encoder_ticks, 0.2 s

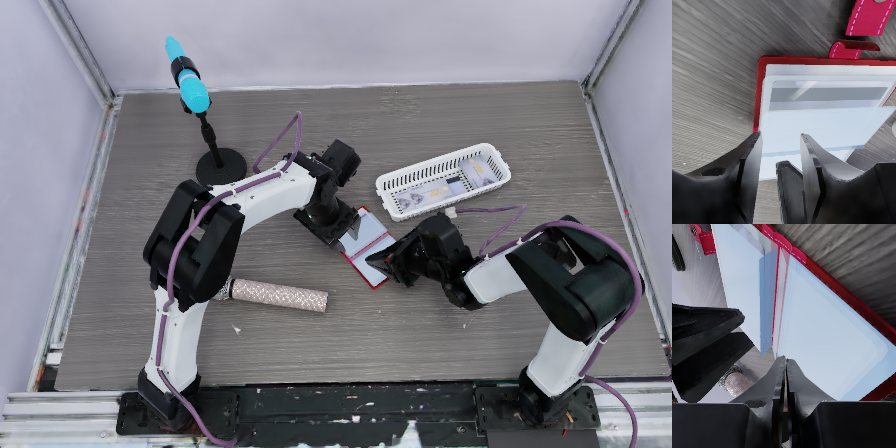R joints 33 100 27 35 -9 82, 282 -43 20, 57 56 -60, -42 -43 -80, 0. L joints -38 120 86 -45 0 -83, 321 14 28, 14 -12 -98, 71 -68 19, 31. Camera -166 14 960, 49 2 -87, -1 -100 -2
2424,3187,2357,2450,1949,2986,0,1620,3410,3028,1532,2049,1098,31

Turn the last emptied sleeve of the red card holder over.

2430,3192,2352,2412,1944,2976,0,1614,3401,3032,1507,2060,1094,29
